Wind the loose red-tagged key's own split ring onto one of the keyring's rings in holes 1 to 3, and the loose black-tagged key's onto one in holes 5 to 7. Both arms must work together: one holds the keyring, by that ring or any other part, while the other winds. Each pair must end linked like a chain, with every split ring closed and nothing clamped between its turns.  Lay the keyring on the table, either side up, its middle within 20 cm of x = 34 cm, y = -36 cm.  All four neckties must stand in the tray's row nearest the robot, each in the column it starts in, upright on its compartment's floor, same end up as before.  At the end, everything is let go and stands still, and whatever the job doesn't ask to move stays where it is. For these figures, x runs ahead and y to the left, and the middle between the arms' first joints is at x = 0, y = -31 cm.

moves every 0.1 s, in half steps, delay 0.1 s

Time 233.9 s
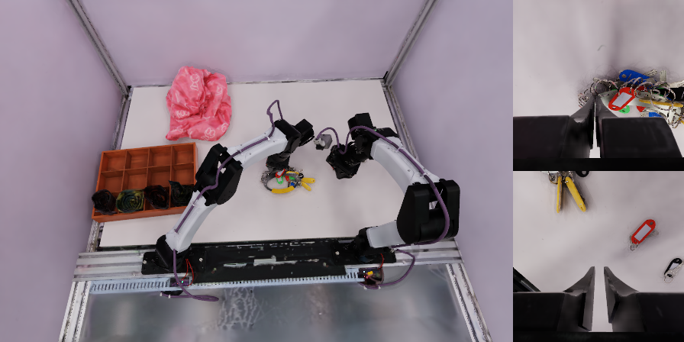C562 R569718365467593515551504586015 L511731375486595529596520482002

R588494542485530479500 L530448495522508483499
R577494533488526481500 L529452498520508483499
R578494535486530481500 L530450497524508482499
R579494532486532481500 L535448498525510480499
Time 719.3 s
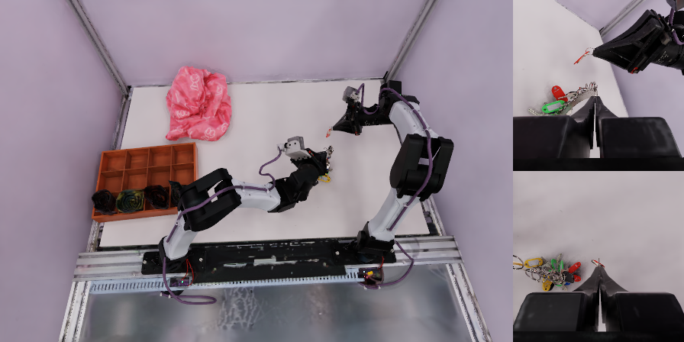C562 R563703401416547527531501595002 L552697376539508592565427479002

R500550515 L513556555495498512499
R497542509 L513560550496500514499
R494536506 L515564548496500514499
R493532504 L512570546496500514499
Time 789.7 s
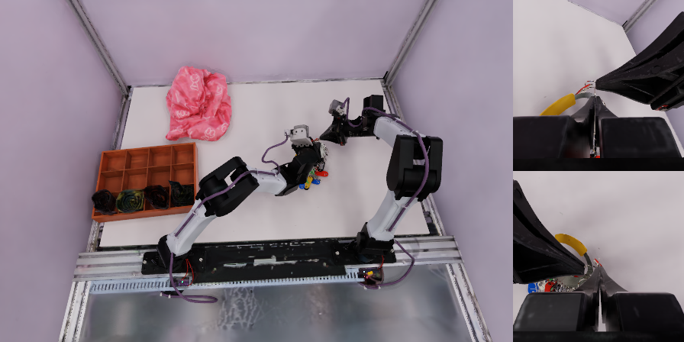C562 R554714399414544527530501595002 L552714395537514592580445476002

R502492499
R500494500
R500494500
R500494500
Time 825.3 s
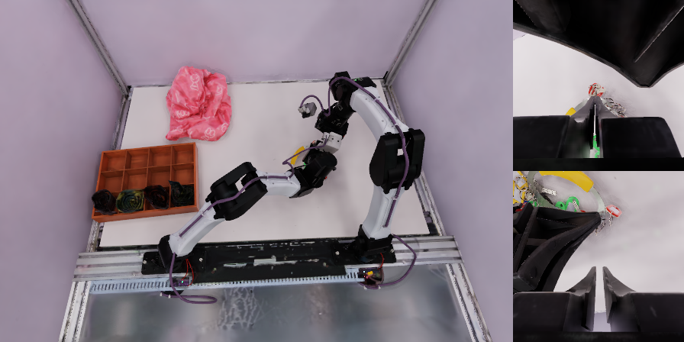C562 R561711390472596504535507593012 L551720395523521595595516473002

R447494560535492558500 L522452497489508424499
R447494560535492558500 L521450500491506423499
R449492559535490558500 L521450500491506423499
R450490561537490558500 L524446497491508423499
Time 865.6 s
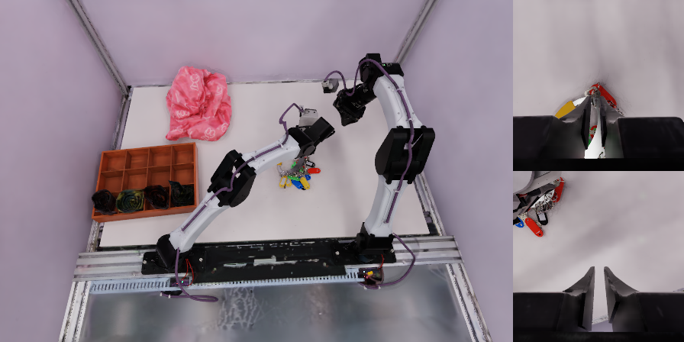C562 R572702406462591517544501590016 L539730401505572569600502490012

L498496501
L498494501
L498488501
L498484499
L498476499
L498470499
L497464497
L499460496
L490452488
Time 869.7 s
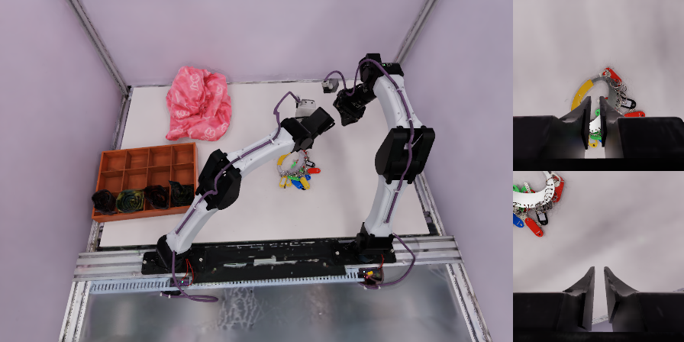C562 R572702406462591517544501590016 L532711394505572569600502491012

L501496502
L501496502
L501496502
hold
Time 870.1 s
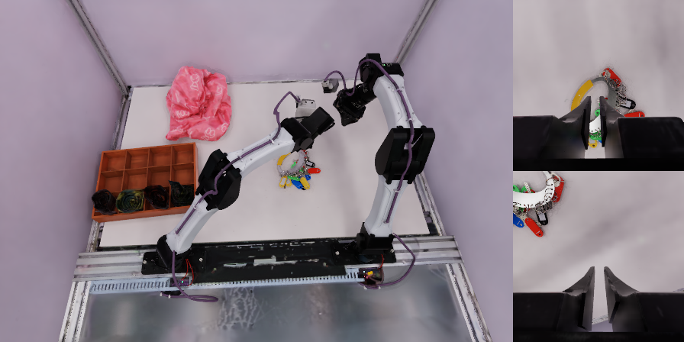C562 R572702406462591517544501590016 L533711394505572569600502491012

done
